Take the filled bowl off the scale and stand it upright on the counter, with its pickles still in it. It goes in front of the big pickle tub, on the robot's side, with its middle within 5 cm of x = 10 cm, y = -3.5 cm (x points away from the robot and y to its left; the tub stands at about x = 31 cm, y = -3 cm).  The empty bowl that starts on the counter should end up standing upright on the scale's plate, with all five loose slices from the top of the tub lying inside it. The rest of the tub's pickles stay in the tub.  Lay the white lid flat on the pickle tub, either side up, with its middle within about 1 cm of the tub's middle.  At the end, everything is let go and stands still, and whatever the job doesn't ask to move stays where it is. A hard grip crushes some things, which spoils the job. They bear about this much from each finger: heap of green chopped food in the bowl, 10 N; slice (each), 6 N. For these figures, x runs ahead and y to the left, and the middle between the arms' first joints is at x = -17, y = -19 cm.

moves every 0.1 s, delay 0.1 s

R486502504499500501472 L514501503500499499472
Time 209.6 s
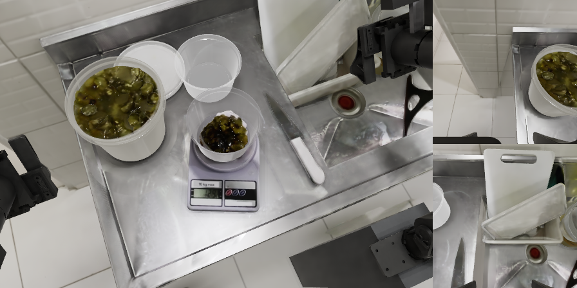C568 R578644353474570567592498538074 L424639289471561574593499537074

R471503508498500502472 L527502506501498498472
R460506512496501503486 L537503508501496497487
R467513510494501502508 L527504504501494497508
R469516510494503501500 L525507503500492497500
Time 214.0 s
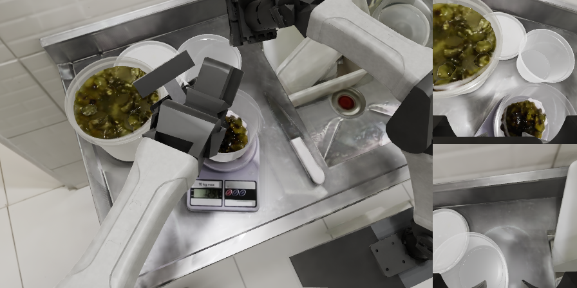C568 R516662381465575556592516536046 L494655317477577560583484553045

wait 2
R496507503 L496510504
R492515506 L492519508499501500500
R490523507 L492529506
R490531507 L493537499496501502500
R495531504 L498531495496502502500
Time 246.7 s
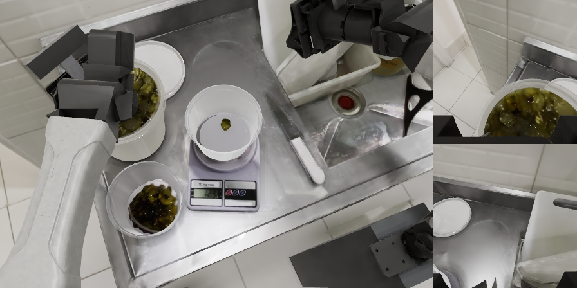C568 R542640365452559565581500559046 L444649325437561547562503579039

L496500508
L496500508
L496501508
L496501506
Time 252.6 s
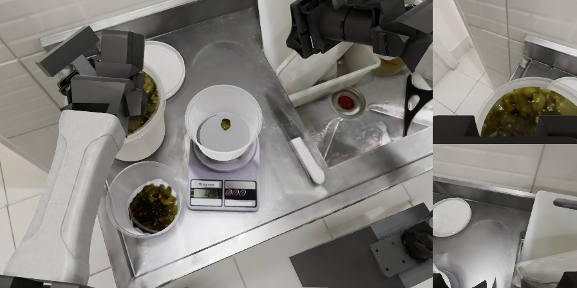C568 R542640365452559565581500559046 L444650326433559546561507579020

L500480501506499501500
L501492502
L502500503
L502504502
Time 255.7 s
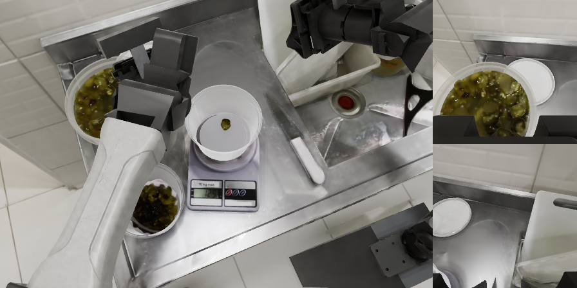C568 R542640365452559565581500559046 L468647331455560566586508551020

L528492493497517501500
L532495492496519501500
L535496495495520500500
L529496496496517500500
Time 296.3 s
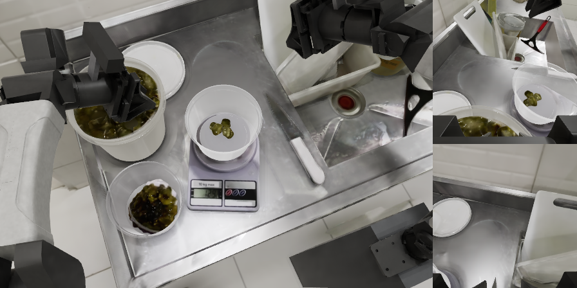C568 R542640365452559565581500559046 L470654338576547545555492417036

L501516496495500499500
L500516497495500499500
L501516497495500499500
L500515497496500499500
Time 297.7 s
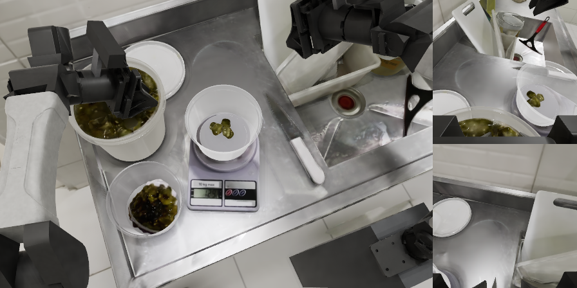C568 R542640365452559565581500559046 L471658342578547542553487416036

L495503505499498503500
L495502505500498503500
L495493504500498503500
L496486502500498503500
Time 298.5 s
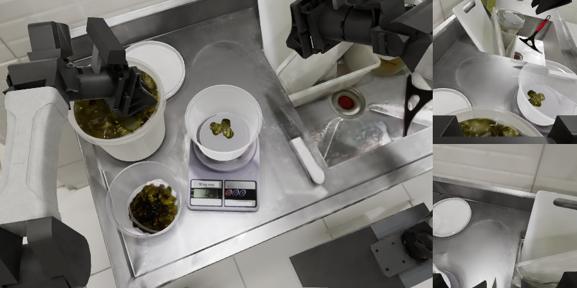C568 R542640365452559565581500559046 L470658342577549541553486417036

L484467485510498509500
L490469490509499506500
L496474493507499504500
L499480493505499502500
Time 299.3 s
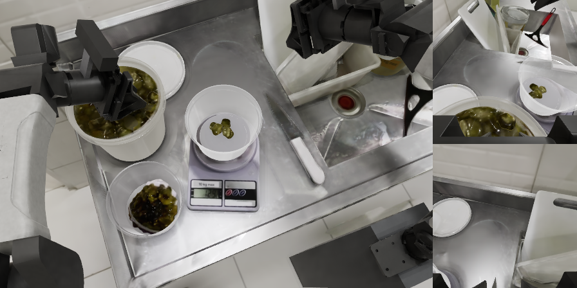C568 R542640365452559565581500559046 L466653339573551546556495417036

L500491498
hold
L499506501
L499507501
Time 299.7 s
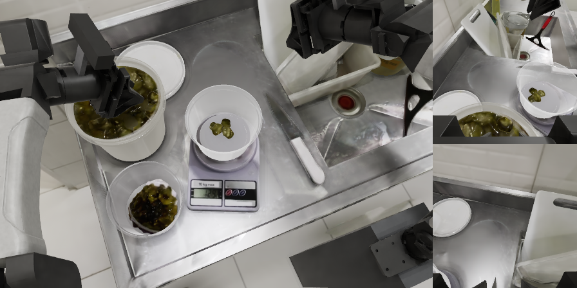C568 R542640365452559565581500559046 L466648338572550548556499417036

L499506501
L500506501
L500505501
L500505501
L500505501
L500504501
L500504501
L500503501
L500503501
L500503501
L500503501
L500503501
L500503501
L500502501
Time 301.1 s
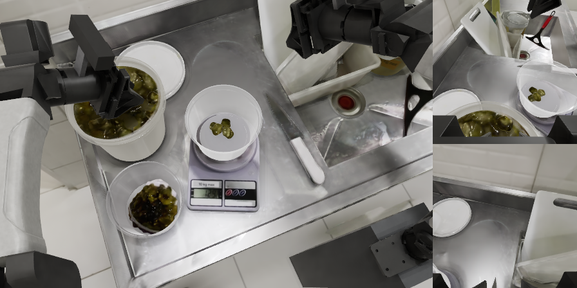C568 R542640365452559565581500559046 L465649338572550547556499417036

hold
hold
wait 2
L506505504498500502500
L511510507497500504500
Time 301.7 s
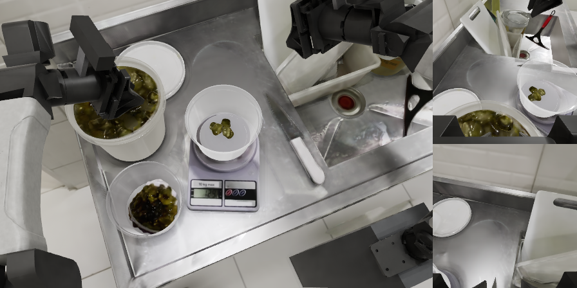C568 R542640365452559565581500559046 L465649338572551547556498417036

L510510508497500504500
L512507508498500504500
L512502507500500504500
L511500506500499503500
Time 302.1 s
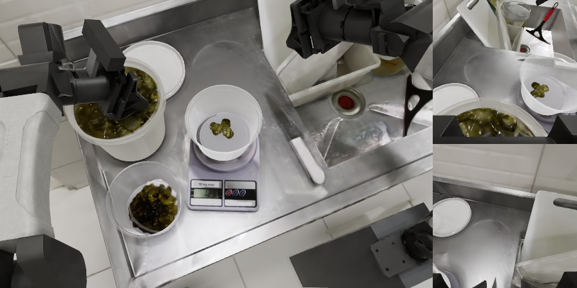C568 R542640365452559565581500559046 L467656340571555545555496417036

L509499506
L507501504
L507504502
L507507501
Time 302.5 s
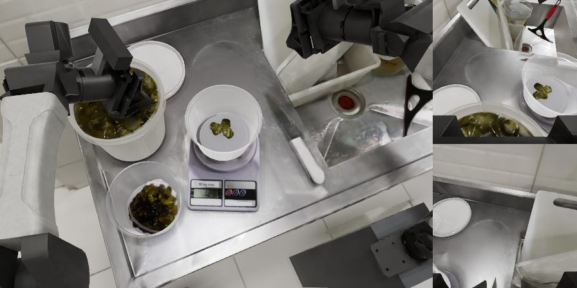C568 R542640365452559565581500559046 L467656341570555546556499417036

L508511499
L508511497
L508507497
L508505497
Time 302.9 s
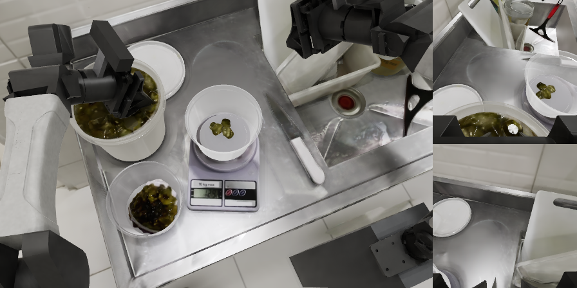C568 R542640365452559565581500559046 L467658342569555547556499417036

L508502498
L508502497
L508502498
L508502497
L507502497
L506502497
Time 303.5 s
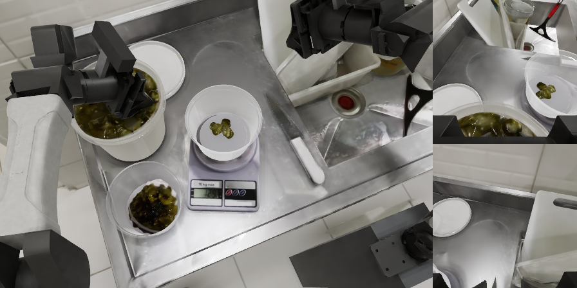C568 R542640365452559565581500559046 L468659342569555547557499418036

L505501497
L504501497
L504500497
L503500497
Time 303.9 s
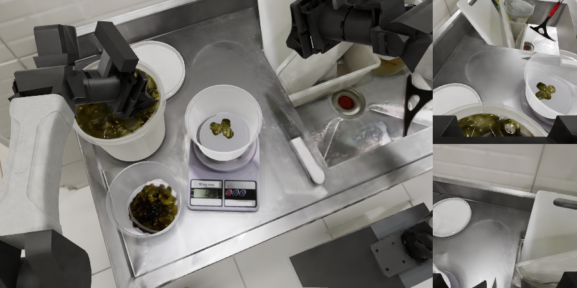C568 R542640365452559565581500559046 L469659342569556546557498418036

L502500498
L502499498
L502499498
L501499498
L502499501
L504499504
L503499504
L503499504
L502499504500501501485
L501499504501501501485
L499500505501500501495
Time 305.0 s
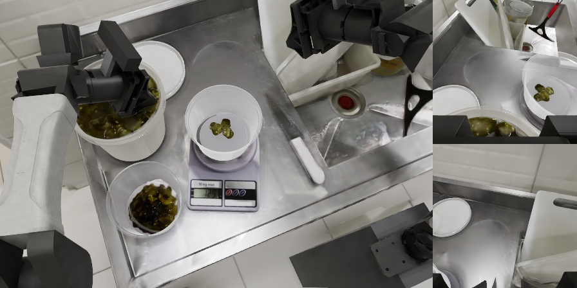C568 R542640365452559565581500559046 L470659342569556545556498417023

L496501505
L495501505
L496501505
L496500505
L493489505502497499500
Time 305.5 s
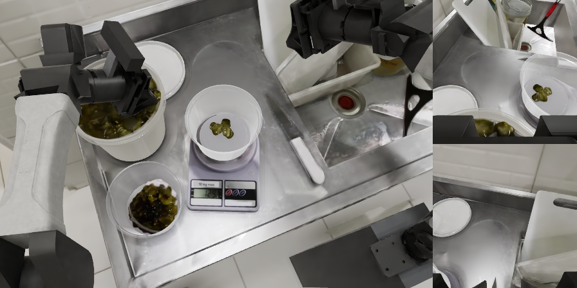C568 R542640365452559565581500559046 L471659342569556545556497417021

L491479505503494497500
L490469503504492496500
L490459503506491496500
L492452496506492497500
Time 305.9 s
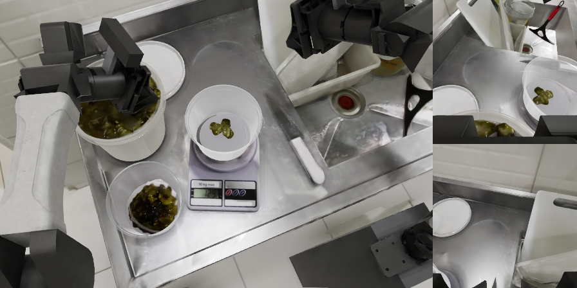C568 R542640365452559565581500559046 L471658343569556546559495419021

L494444489507493498500
L494445490509495499500
L494449491510497499500
L494459493509498500500
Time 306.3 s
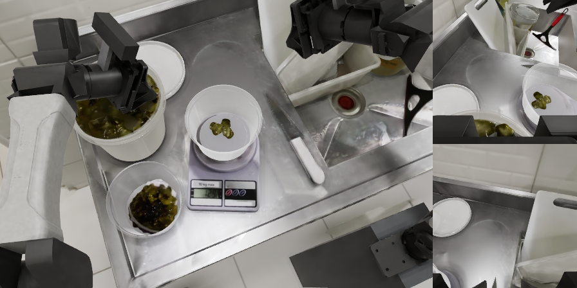C568 R542640365452559565581500559046 L471653342568555549563493422021

L494467494507498500500
L494470495507498500500
L494470495507498500500
L494472495507499500500
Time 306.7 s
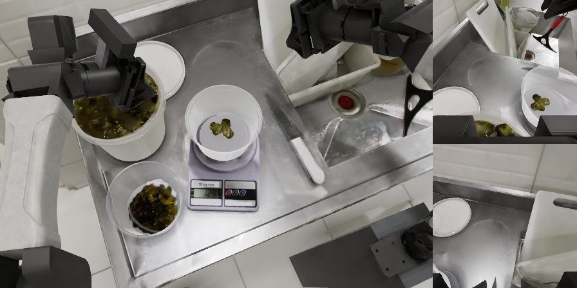C568 R542640365452559565581500559046 L471650341567554551563494423021

L496479496505499500500
L498490498
hold
L501506500
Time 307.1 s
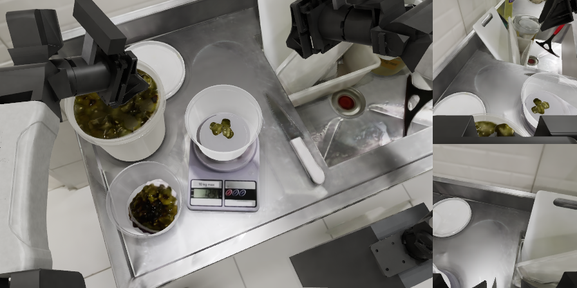C568 R542640365452559565581500559046 L469642340566551555564499424021

L501506500
L501506500
L501505500
L501505500
L501505500
L501504500
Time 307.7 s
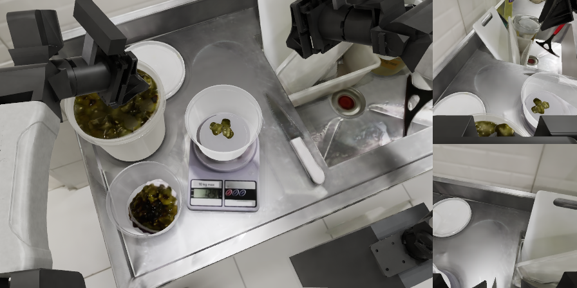C568 R542640365452559565581500559046 L469643340566551555564499424021

L501503501
L501503501
L500503501
L500503501
L500503501
L500503501
L500503501
L500503501
L514504497497497501500
L528506492494495503500
L538506486491492504500
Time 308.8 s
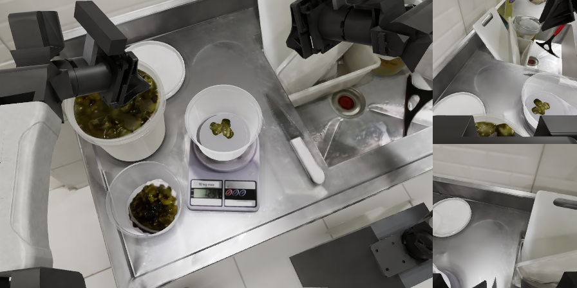C568 R542640365452559565581500559046 L470645340566551555565497424021

L545497484492490506500
L542488483494488507500
L536483484496486507500
L533483485497486507500
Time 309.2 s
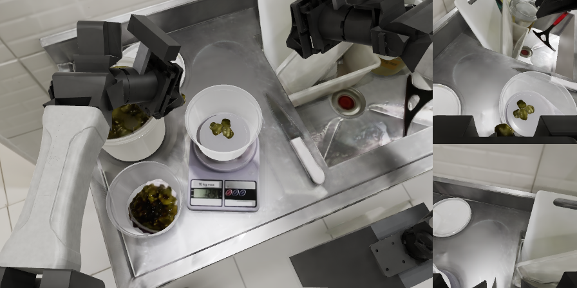C568 R542640365452559565581500559046 L486652335561562550569490428021

L533486485496485507500
L533490485495485507500
L530497487494486508500
L527504491493487509500
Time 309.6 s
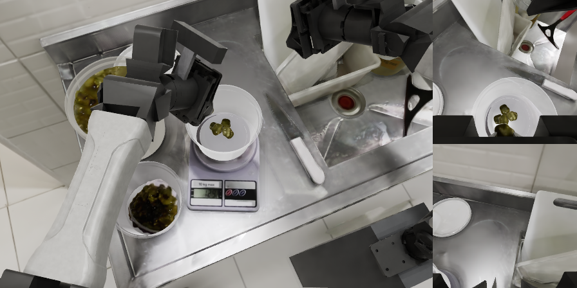C568 R542640365452559565581500559046 L499654329552570549576489436021

L523507498495488508500
L514521505494491509500
L506532506492494509500
L501533509493496509500
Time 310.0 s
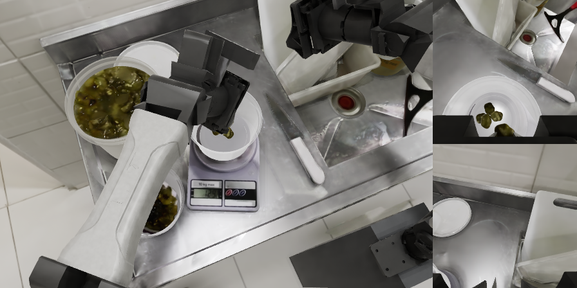C568 R542640365452559565581500559046 L507659326543578545581488443021

L500520507496498507500
L502511507499499506500
L504505507500500505500
L505505507500501504500
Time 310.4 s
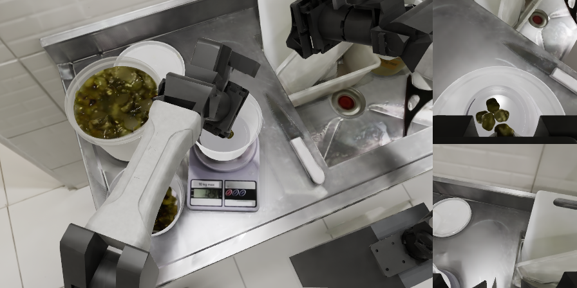C568 R542640365452559565581500559046 L506670327537585539583489446021

L504506505500501504500
L503506504500501504500
L504503503500501504500
L504501504501501504500
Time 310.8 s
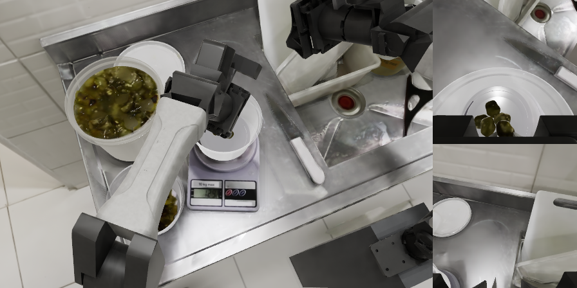C568 R542640365452559565581500559046 L507675328535587535584489446021

L504501504501501503500
L504501504501501503500
L500500500500500500500
L500500500
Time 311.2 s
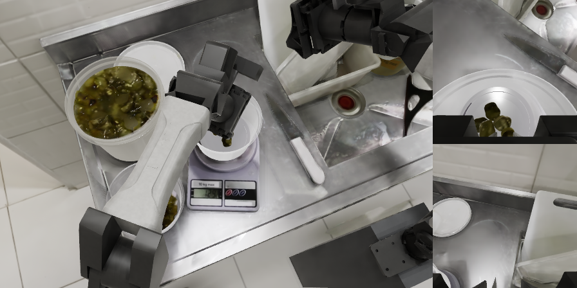C568 R542640365452559565581500559046 L507677328534588534584489446021

hold
L500498499
L501496499
L501496499
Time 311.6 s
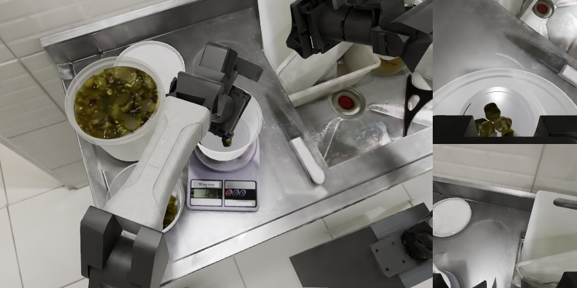C568 R542640365452559565581500559046 L507678328534588534584488446021

L500481498504500499500
L498465497508500497500
L498450496511499495500
L499445498512500495500
R489506505501498501494 L500438499514500494500
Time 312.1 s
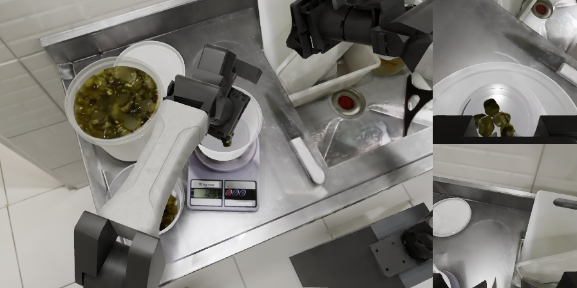C568 R542640365452559565581500559046 L507675327535587536583489446021

R477512510502496502494 L499440497513500494500
R469519515503495503500 L498442494513499494500
R473523508500494501500 L498452494510499495500
R471524507500493501500 L489456488508499496500
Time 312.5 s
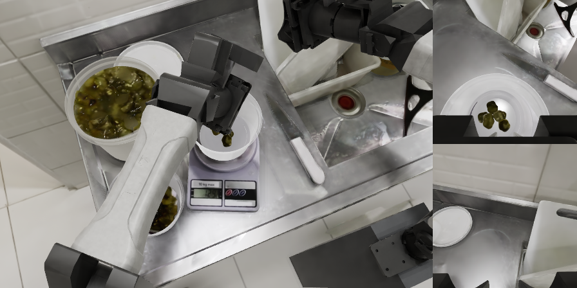C568 R537641370449554567580500560039 L507660327539580546583492445021

R468524508501492502500 L481459483507500496500
R463527510501491502500 L473458480506500496500
R472525505499492500500 L478462486506500497500
R471522506501492501500 L476466483506500498500
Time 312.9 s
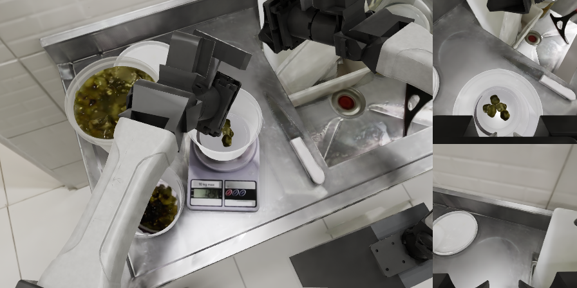C568 R528648374444551565577501564039 L502651323541576551584491446021

R466514510504492503500 L473473476503501499500
R461515512504491503500 L466475472
R468515508502492501500 L472476479503501500500
R467512509503492502500 L471477480505498500500
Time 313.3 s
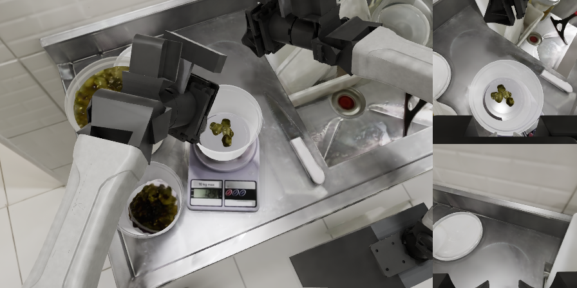C568 R519654377439548563573502568039 L493645317541575552585491448021

R464507513505492504500 L469480478504496501500
R459508515506491505500 L463482476503493501500
R467510509504492503500 L469482482504494501500
R467514509503491502500 L468485481504492502500
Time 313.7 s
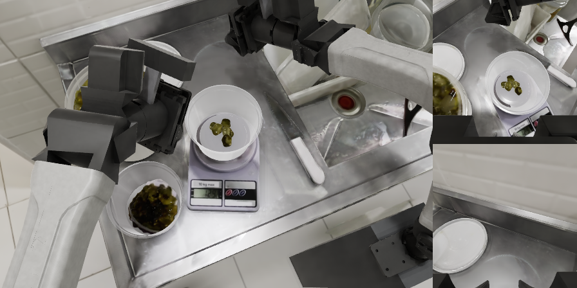C568 R510658382434543562569502572039 L483642312537574556588491453021

R462513512504491503500 L466489481503489502500
R456513515506490505500 L460490481504485503500
R468511507504492503500 L470489488504488502500
R469515506503492502500 L468489488504486502500
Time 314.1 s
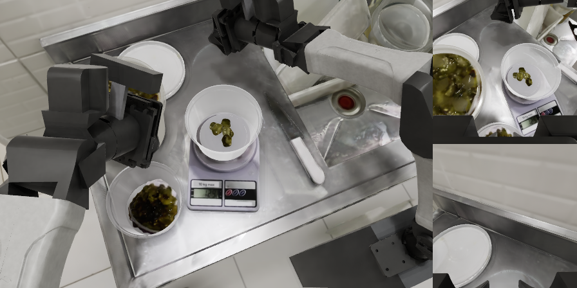C568 R500663387429539559565502576039 L473641306531574560592493462021

R466515510504493502500 L464491486504483502500
R465513512505493503500 L462492485503482503500
R467520510503494502500 L459490484504480503500
R468524510502494501500 L458490484505479503500
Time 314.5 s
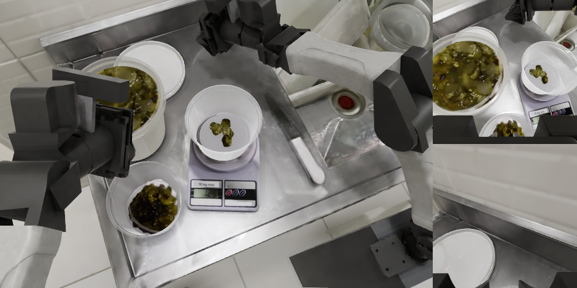C568 R492668390426536557561502579039 L463640302520573565597494476021

R471521510502495501500 L460492484504481503500
R472523510502496501500 L459491484504480503500
R472525510502497500500 L458492483504480503500
R475524508501497499500 L461493484503481503500
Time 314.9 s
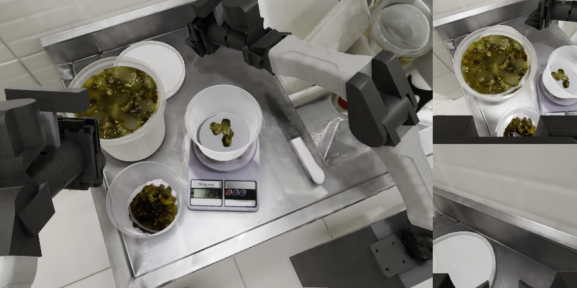C568 R484675395424533556560502580039 L451640297506572569600496495021

R483519502501497499500 L460492483503480503500
R490511499 L461492483504481503500
R493504499 L462493483504481503500
R493501499 L474493487503487503500
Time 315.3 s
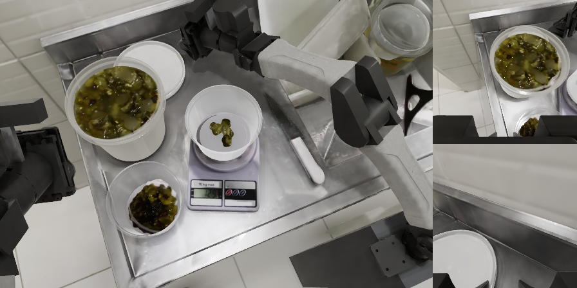C568 R481681397424534555559502581039 L439639292491571570599498514021

R493500499 L479493489502489503500
R493500499 L480493490502490502500
R494501499 L479493489503490502500
R496504498 L481493489503490502500
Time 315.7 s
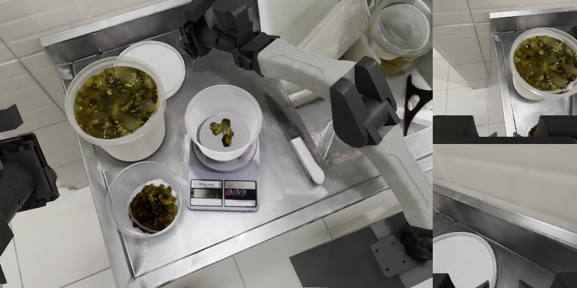C568 R480680397423533555558501581039 L432639290483570570597499525021

R498505498 L485493490503492502500
R499503499 L487493492502493503500
L487493492502493503500
L487493492502493502500
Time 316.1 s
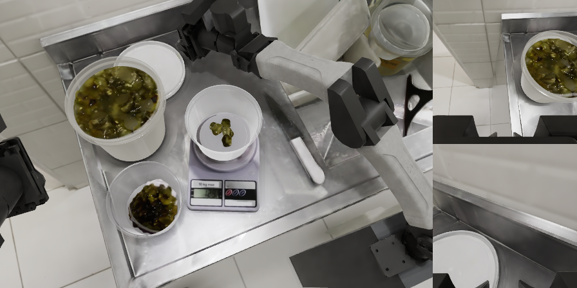C568 R479681396423533554557500582039 L428639288479569569595499531021

L487493491502493502500
L489493492502494502500
L493492494502496502500
L495493495502497502500
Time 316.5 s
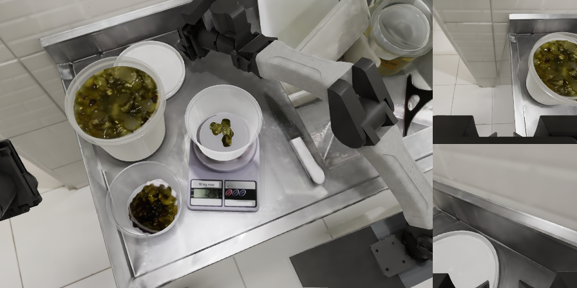C568 R479681396423533554557500582039 L426639287476569568594499535021

L496492495502497502500
L496493495502497502500
L496493495502497502500
L497494496502498502500
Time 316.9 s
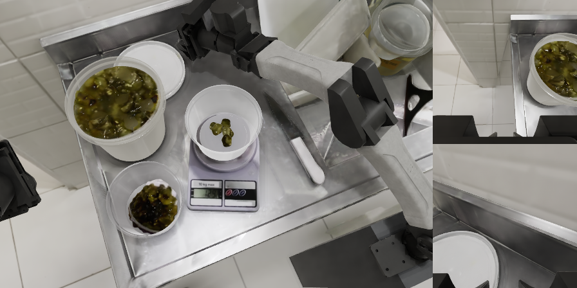C568 R479681396423533554557500582039 L425639286475569568593499536021

L498496498
L499499499
hold
hold
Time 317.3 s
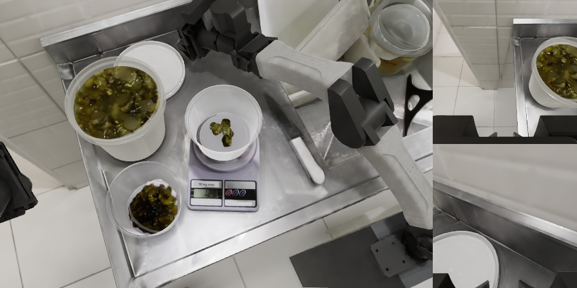C568 R479681396423533554557500582039 L425637286473567569593500537021

hold
R494505500
R487511500
R485518498
R488526496497501498500
